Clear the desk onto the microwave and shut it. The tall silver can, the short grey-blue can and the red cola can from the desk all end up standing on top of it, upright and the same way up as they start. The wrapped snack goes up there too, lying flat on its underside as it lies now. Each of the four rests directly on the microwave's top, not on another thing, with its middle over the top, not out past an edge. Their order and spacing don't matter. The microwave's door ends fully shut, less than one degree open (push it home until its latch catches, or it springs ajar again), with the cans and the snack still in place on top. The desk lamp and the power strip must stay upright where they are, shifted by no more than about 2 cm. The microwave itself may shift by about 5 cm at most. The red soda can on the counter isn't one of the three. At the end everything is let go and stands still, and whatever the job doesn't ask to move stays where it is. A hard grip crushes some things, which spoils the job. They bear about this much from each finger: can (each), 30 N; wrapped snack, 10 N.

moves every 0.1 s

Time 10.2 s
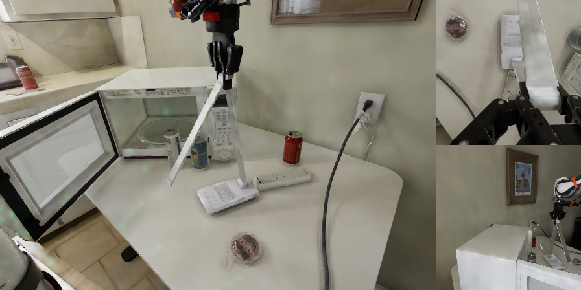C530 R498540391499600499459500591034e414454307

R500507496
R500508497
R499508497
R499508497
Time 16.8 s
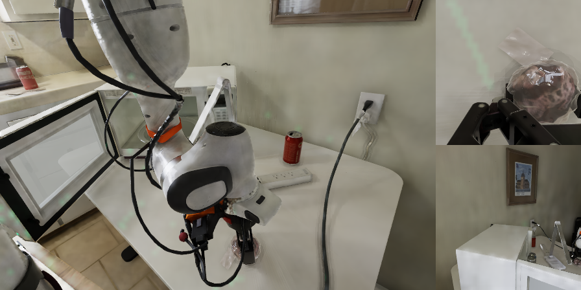C530 R508630340512599500496500600062e450470322

hold
hold
hold
hold
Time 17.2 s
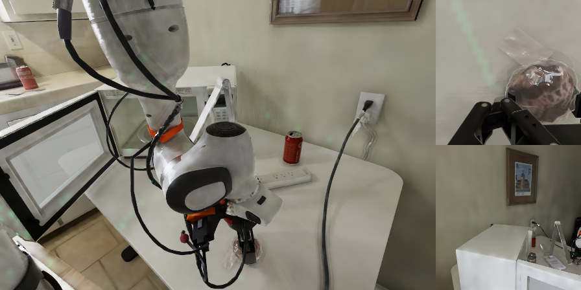C530 R508630340512599501496500600060e450470322

hold
hold
hold
hold
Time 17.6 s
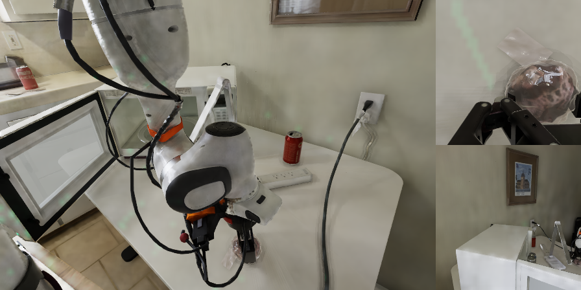C530 R508630340512599501495500600060e450470322

R500494499
R500488499
R503472503500498500500
R505456507500496500500
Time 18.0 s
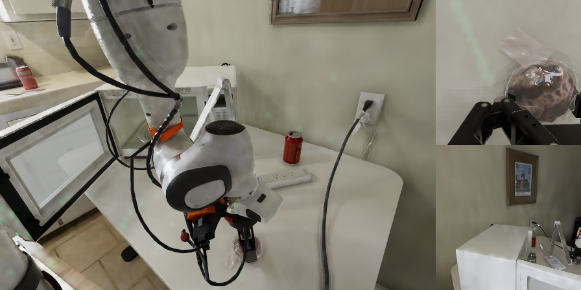C530 R509629341513599501494500600060e448469322

R510435515500492501500
R514419522500488501500
R518410529500484501500
R519408532499482501500
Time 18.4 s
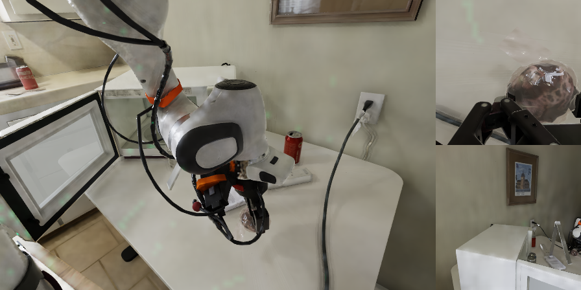C530 R515610349513599503483499599060e437461316

R518411535499481501500
R518415537498480501500
R517419539498480501500
R517423542498481502500
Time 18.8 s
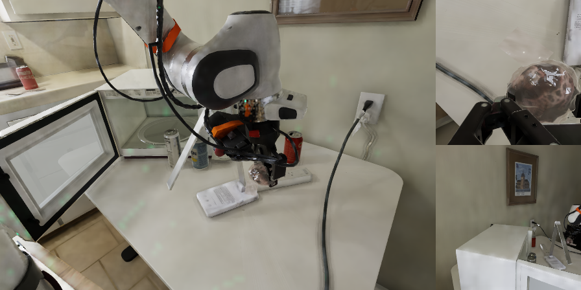C530 R522585361513599506463499593060e427457312

R513433540498484502500
R510442537498486502500
R505458527498490502500
R503470518499493502500
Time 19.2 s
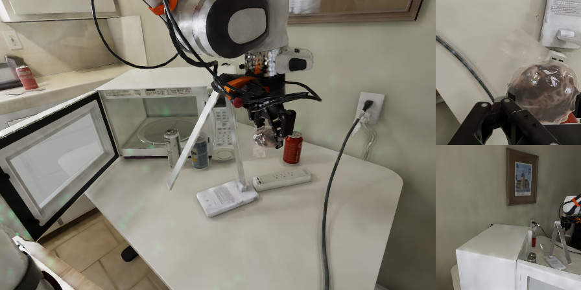C530 R525570373512599507451500587060e425456312

R501482508499496502500
R500489501498498502500
R499493497
R499494497
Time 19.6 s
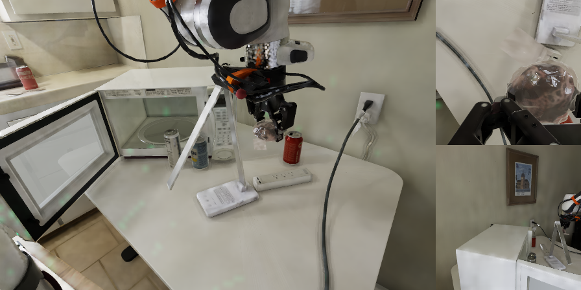C530 R525567375512599508449500586060e424456312

R499494497
R500494497
R501494498
R501496497
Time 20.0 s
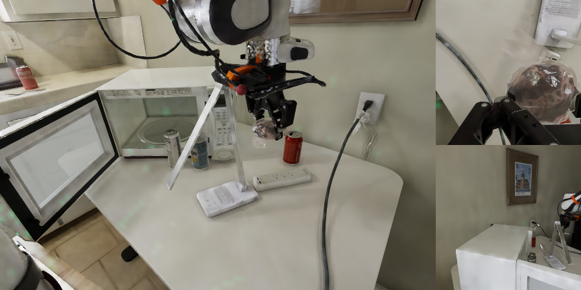C530 R525566375510599507448500586060e424456312

R501498497
R501500496
R501501497
R501500498
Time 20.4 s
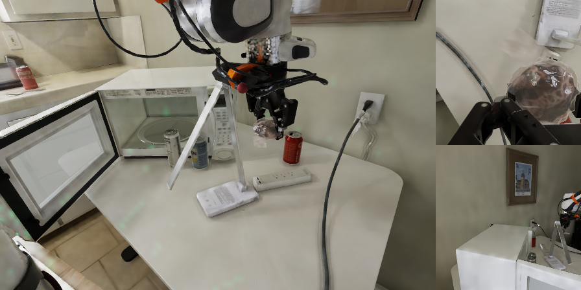C530 R525566374510599506449500586060e424456312

hold
hold
hold
R500497504500499500500
R500493509501498500500
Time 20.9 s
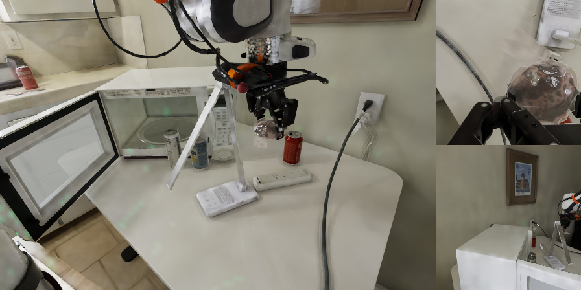C530 R525566375510599506448500585060e424456312

R500482523501495500500
R499473536500492500500
R495466552500489500500
R492464565500488500500
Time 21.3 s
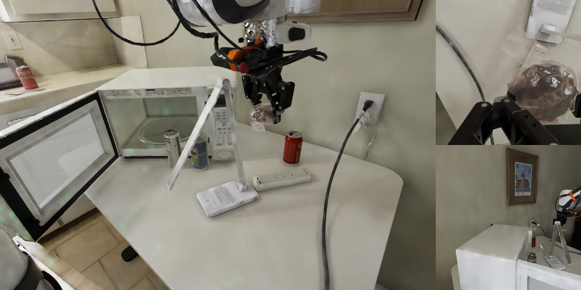C530 R524558384510599507442500581060e424456313

R486468576500487500500
R482473583500486501500
R478480587500487501500
R476485589500488501500
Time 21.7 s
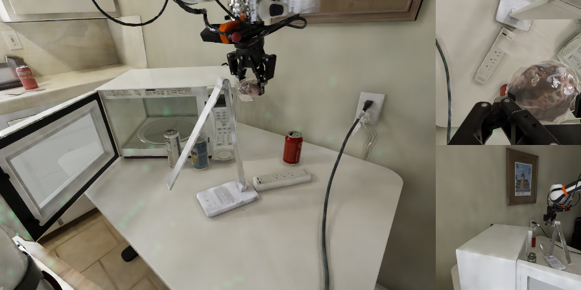C530 R517548408509599509430500571060e427458319

R474489590500489500500
R472492591499489500500
R470494591499489500500
R469496592499489501500
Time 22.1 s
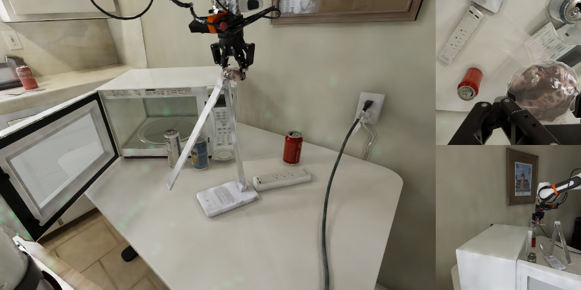C530 R506545433508599510421500561060e431463330

R470501589500490501500
R471505586500490500500
R477512573500492500500
R481517562500493500500
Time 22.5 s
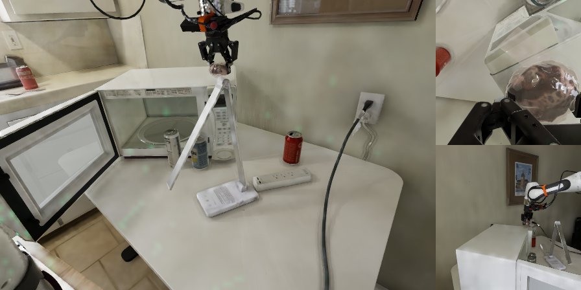C530 R496546456506599510414500551060e435472342

R488520545500496500500
R493521533
R496518522
R497514515
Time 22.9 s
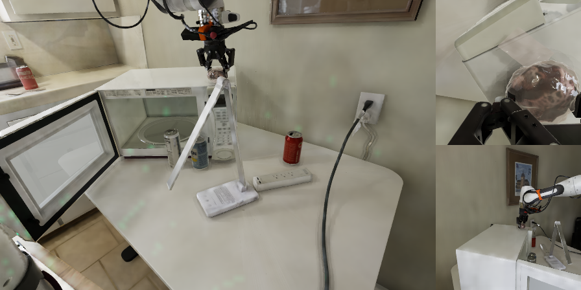C530 R495552463505599510413500549060e438478348

R497507511
R496502510
R496500509501500499528
R496501509501500499528
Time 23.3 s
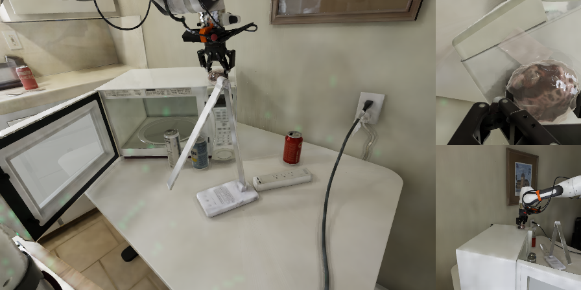C530 R495553464505599510413500549068e438479349

R495494508501500499525
R495488507501500499515
R499476502501499500505
R504465496502498500500
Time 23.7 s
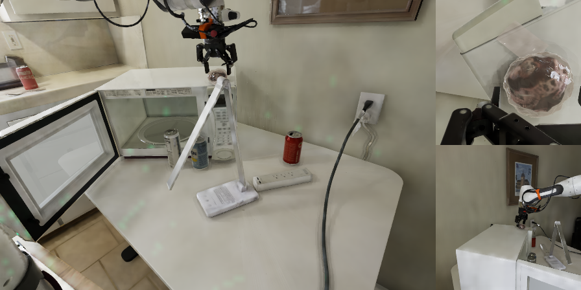C530 R495549465506599511413500549089e438479349

R514465490503496500500
R521469485504494501500
R535485479506490502500
R545500475508487503500
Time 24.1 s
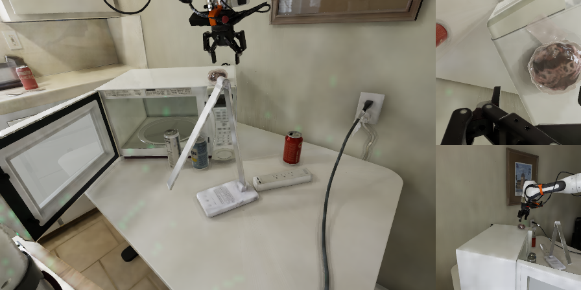C530 R504541461507599515410499544088e440477346

R559518471511484503500
R568531470514482502500
R571542467515482500500
R570548466516482498500
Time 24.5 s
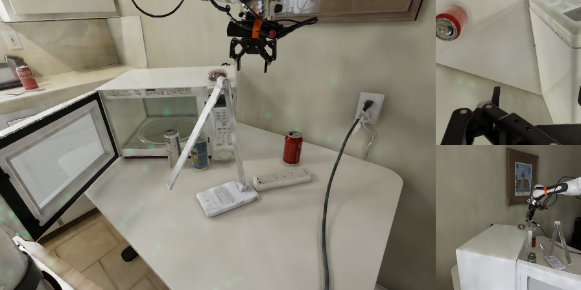C530 R527548449502596527404494528088e449479339

R565550463517483497500
R561549460518483496500
R556550458519485495500
R554551457521486495500e530514472
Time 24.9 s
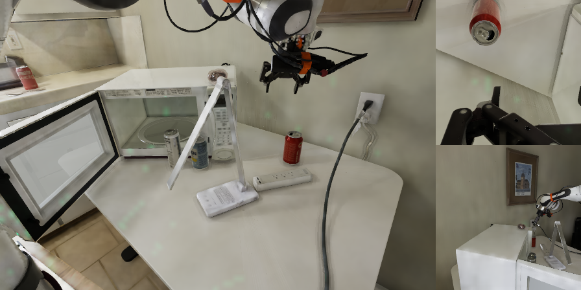C530 R549563435499591542401494511088e459483331

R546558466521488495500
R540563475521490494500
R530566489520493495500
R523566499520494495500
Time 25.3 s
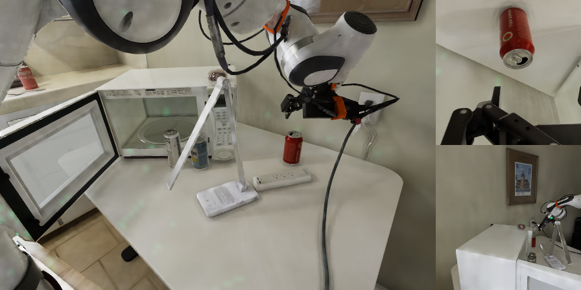C530 R561581425496581559400496499088e469491324

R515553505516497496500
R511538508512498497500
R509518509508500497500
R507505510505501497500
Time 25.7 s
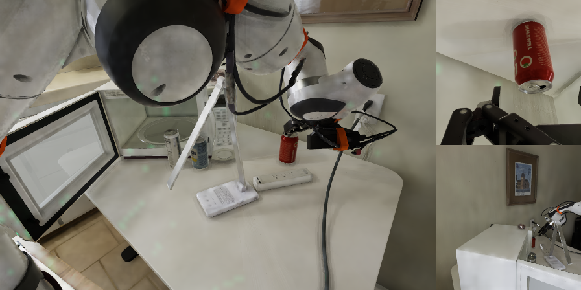C530 R564594424495574567400497495088e476500321

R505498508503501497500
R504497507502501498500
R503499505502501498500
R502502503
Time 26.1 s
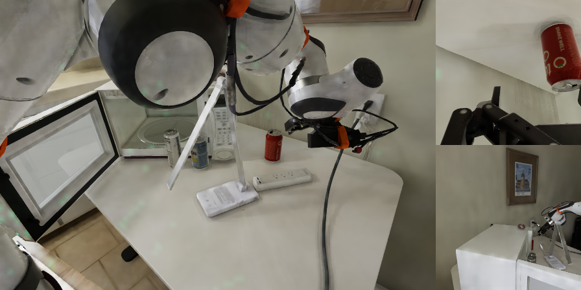C530 R565592426496573568400498495088e476501321

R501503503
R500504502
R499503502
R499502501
